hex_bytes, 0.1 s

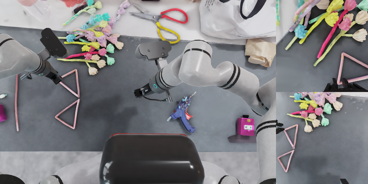R 8 752 91, -36 93 -12, 88 37 28, 0. L -306 816 172, -2 100 3, 62 4 -79, 19. Camera 854, 0 99 13, 100 0 0

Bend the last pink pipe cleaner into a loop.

800800800800800800FFF7797B27EE7E9801740B1D
